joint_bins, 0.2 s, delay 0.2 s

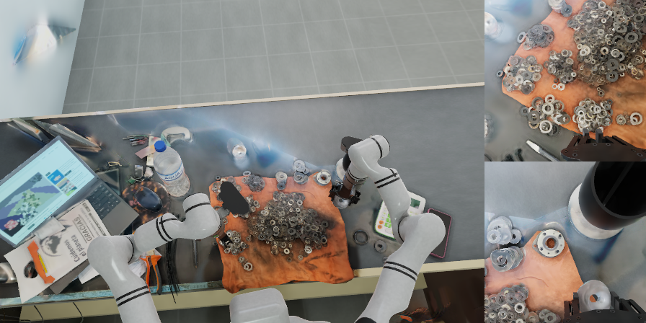R joints 66 63 -113 -53 -98 -106 223, 406 -310 53, 0 0 -100, -41 -91 0, 50. L joints -85 -72 115 92 86 103 -196, 325 79 89, 13 -9 -99, -86 -50 -7, 15. Camera 9 32 1128, 47 -3 -88, -12 -99 -2

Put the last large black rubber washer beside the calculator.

104 115 139 88 139 127 152 167 128 128 128 128 128 128 128 65
